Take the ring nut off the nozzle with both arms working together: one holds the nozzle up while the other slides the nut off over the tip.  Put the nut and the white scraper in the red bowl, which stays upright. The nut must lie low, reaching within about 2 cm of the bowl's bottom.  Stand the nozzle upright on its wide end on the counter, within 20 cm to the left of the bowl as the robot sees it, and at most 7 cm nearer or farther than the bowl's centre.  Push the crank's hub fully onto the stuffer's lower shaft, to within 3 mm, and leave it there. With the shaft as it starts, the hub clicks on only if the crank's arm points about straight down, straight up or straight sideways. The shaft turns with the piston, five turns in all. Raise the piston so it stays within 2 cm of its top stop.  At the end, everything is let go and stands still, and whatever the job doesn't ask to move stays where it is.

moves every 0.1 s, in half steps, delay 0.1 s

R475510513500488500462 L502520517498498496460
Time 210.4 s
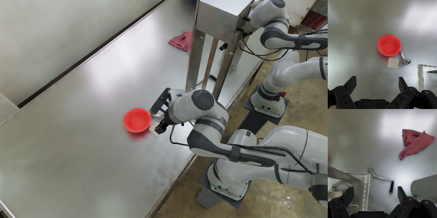C559 R583705479461588527560502580088e716658411 L495707359463589528556497583088e626657288

R452520524501474502462 L503540532496494493460
R436530532497470504465 L503554546495494489460
R437526531497470504475 L501552547496494491462
R454516523499476503484 L501540538496494493472
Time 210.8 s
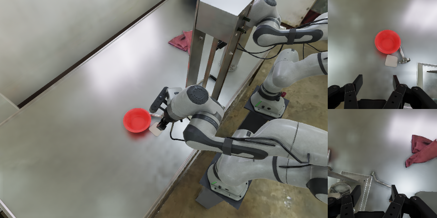C559 R573710484455587520544502590061e711649420 L496716365468592524553496585061e622652291

R454518523499476503494 L504542538495494494480
R447520524499474503500 L505548540496494491489
R449522523497476504500 L503544541496494491500
R448520526499476503500 L500544540496494491500
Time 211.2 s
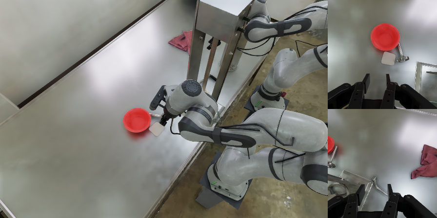C559 R563714489451587512527502596050e702641432 L497726373472594519549496587037e614644297

R447520524499472503500 L501546542496492491500
R450520525498476501500 L503544541496494493500
R446520527498476501500 L500544540496494493500
R446518525499472503500 L503546541496494491500
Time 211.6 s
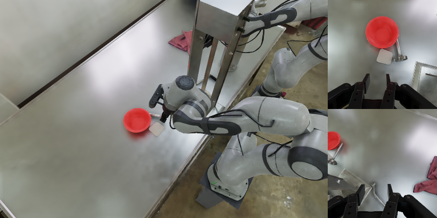C559 R553719494449586502509503600050e690635444 L498736381478596515544497590037e604638304

R452518524497476504500 L503546541496494491500
R449522528499476503500 L501546542496494491500
R446520525500472504500 L503544541496494491500
R450520525497476504500 L501542538496494491500
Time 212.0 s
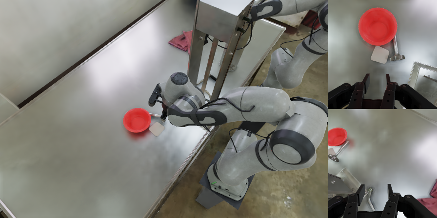C559 R543723499448585492489502599050e677633452 L499746389484598510540497592037e593633313

R449522528498476501500 L500546540496494491500
R447520524499472503500 L500548540494494492500
R448520526499476503500 L502546539495494494500
R448522526499476503500 L499544538496494493500
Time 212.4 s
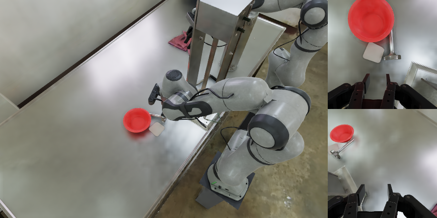C559 R533728504449584482470502595050e659632455 L500756398490599506536498593037e580631322

R446520527499474503500 L499546538496494491500
R449518528498476501500 L501544538494494492500
R448520526498476501500 L498546541494494492500
R448518526497472504500 L499546538494494492500
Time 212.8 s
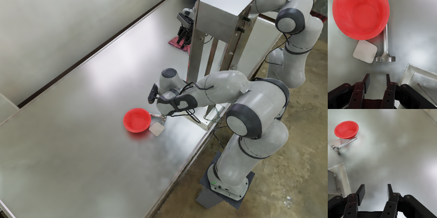C559 R522732509453584473453502588050e637637453 L501766405497600502531499595037e567632331

R454518528497476504500 L501544538496494493500
R449522528499476503500 L497524521
R449518523499474503500 L497500504
R452516524498478501500 L500494496
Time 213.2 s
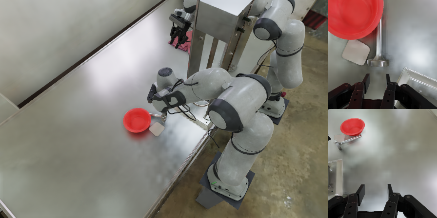C559 R512737514457583464437501578050e620645455 L501773411501600501528499596037e558635337

R473510518498488501500
R478502509499490503500
R479504508499488503500
R476512514500488500500
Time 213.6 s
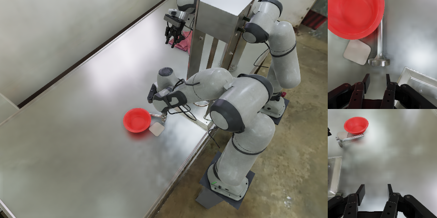C559 R506739517460582459429501571050e612653460 L501772411500600500528500596037e559635337

R479514513500490500500
R483502506498492501500
R487500506498494501500
R487506509500494500500
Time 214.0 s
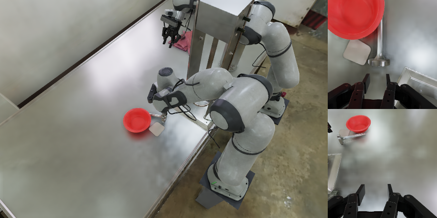C559 R503741519463582457424501566050e607658464 L501772411500600500528500596037e559635337

R485508505500494500500
R487506505498494501500
R492502506
R497500504
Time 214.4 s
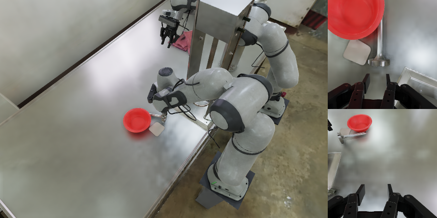C559 R500742521465582455422501563050e605662466 L501773411500600500528500596037e559635337

hold
hold
hold
hold
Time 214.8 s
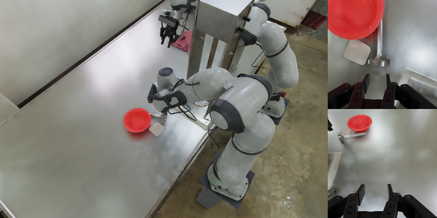C559 R500742521465582455422501562050e605662467 L501773411500600500528500596037e558635337

hold
L484516504
L467534510
L451550514
L449550514
L457538513
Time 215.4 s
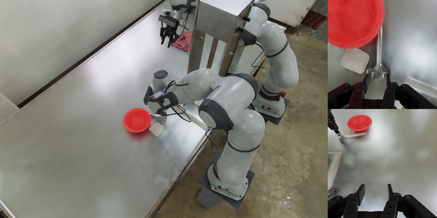C559 R500742521465582455422501562050e605662467 L494780413501600500528500596037e549639341

L470538511
L479538508
L483536506
L484526504
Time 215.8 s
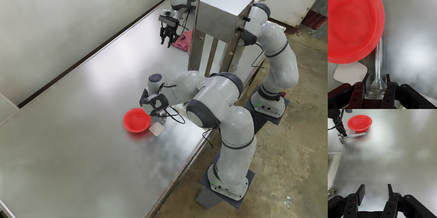C559 R500742521465582455422501562050e605662467 L488789415501600500528500596037e541644345

L487516502
L496516502
L499516503
L498514501
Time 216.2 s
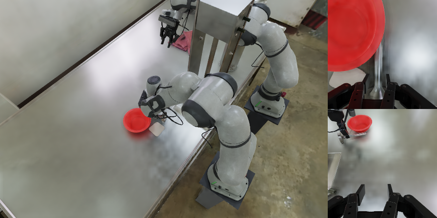C559 R500742521465582455422501562050e605663467 L487793415501600500528500596037e537646347

L497512499
L500512500
L501514502
L500510500
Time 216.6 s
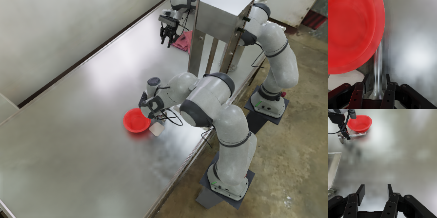C559 R500742521465582455422501562050e605662467 L487796415501600500528500596037e536648349

hold
hold
hold
hold
L500498500498502501462
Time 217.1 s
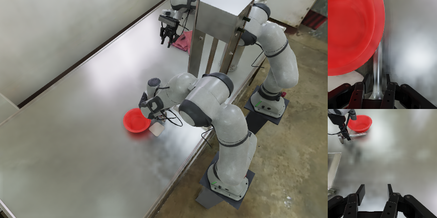C559 R500742521465582455422501562050e605662467 L486797415500600500528500596037e535648349

L500498500498502501462
L500498500499500498465
L499500498499500498475
L500500500500500500482
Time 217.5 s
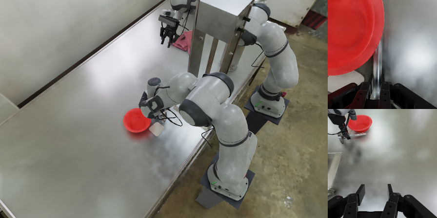C559 R500742521465582455422501562050e605662467 L486797415500600500529500596017e536648349

L501500502500500500482
L501500502500500500482
hold
hold
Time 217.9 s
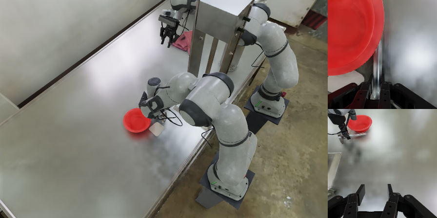C559 R500742521465582455422501562050e605662467 L486797415500600500529500596017e536648349

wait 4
L499494512
L501488524
L500484545500498500490
L499482556500494500490
L490488565500482500490
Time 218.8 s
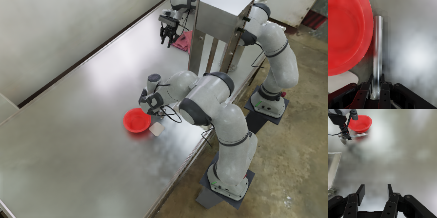C559 R500742521465582455422501562050e605662467 L486794422500600500528500596017e536649351

L482492567499472498490
L486498543499482498490
L487498545500482500490
L484494553500470500490
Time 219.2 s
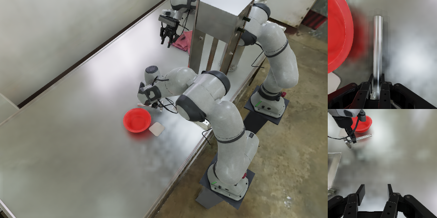C559 R500742521465582455422501562050e605662467 L483793433501600500513500599017e534654357

L488496544500480500490
L488498544500482500490
L482496549500470500490
L484494544500482500490
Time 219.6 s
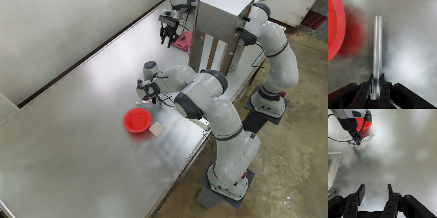C559 R500742521465582455422501562050e605662467 L480792443501600500494500600017e533657361

L490496547497482499490
L484494553500470500490
L486496543500482500490
L493498539500484500490
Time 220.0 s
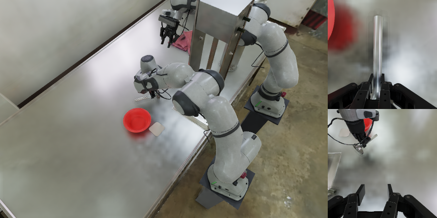C559 R500742521465582455422501562050e605662467 L477791453501600500477500597017e532663367

L488496535500478500490
L484492544500482500490
L495498530500490500490
L496510515500492500490
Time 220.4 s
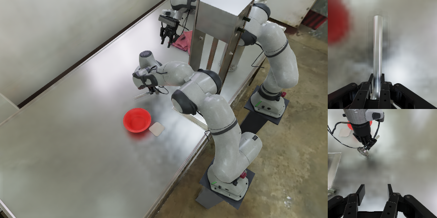C559 R500742521465582455422501562050e605662467 L475791461501600500465500594017e531668371

L496514509500492500490
L496516515
L499512516500496500490
L497508513
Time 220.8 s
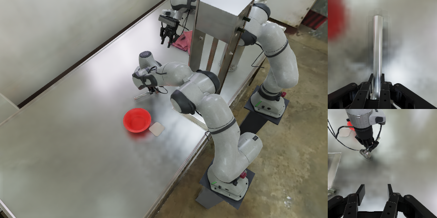C559 R500742521465582455422501562050e605662467 L474794463501600500461500592017e531672373

L498510505
L501512502
L501512502
L502506504
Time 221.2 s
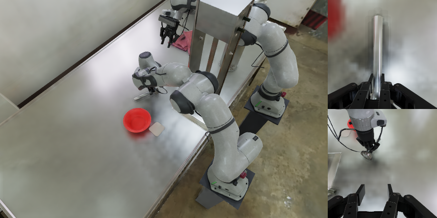C559 R500742521465582455422501562050e605662467 L474796463501600500460501592017e530674375

hold
hold
hold
hold
hold
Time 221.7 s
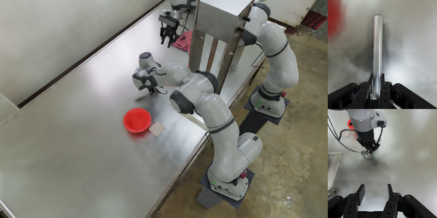C559 R500742521465582455422501562050e605662467 L474797464501600500460500592017e530674375

hold
hold
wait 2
L500500500500498500521
L500500500500498500521
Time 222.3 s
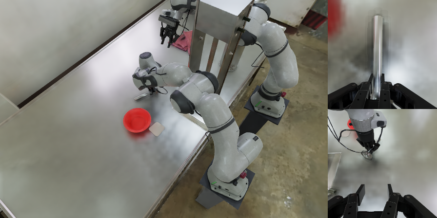C559 R500742521465582455422501562050e605662467 L474797464501600500460500592017e530674375

L500500500500500500520
L500500500500500500512
hold
hold
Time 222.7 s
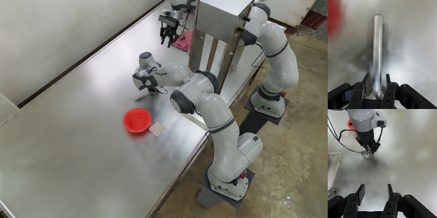C559 R500742521465582455422501562050e605662467 L474797464501600500460500591037e530674375

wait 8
L480498492
L461496484
L440496474
L439496472
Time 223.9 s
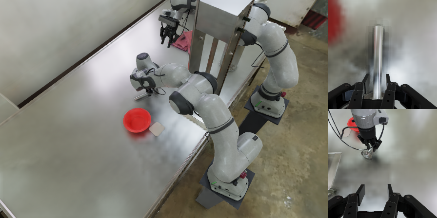C559 R500742521465582455422501562050e605662467 L469796461500600500459500591037e529675374

L453498481
L462498486
L468500489
L469502487
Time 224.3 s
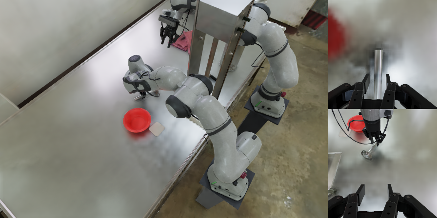C559 R500742521465582455422501562050e605662467 L459796457501600500459500591037e525677372

L472502489
L479502493
L489500496
L495504498
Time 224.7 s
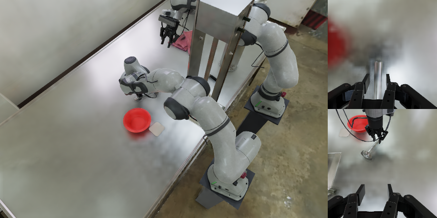C559 R500742521465582455422501562050e605662467 L453796454501600500459500591037e523679372

L495510498
L490514498
L488512499
L490510498
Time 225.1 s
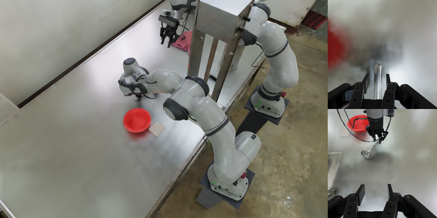C559 R500742521465582455422501562050e605662467 L452798454501600500459500591037e522681372

L496506500
hold
hold
hold
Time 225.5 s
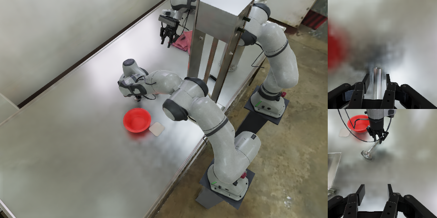C559 R500742521465582455422501562050e605662467 L451799454501600500459500591037e522682372

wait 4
L500500500500500500462
L500500500500500500462
L500500500500500500465
L500500500500500500475
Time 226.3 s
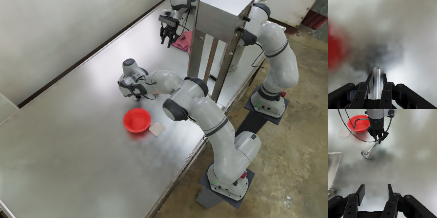C559 R500742521465582455422501562050e605662467 L451799454501600500459500591021e522682372

L500500500500500500482
L500500500500500500483
L500500500500500500483
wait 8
L503496501497500504490
L505494502497500508490
L511494504496500506490
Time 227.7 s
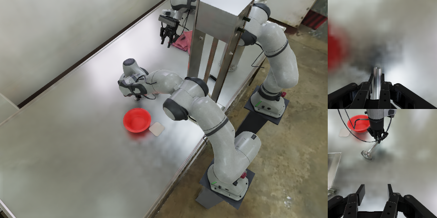C559 R500742521465582455422501562050e605662467 L451799454499600499460500591017e522682372

L515498504
L512500501
L513500503
L522498509
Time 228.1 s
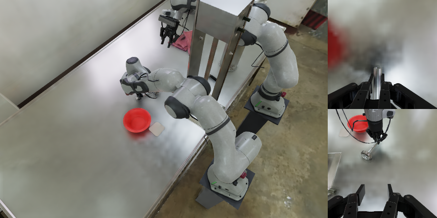C559 R500742521465582455422501562050e605662467 L454799455498600498459501591017e524680373

L526498512
L536494513
L546492515
L558488522
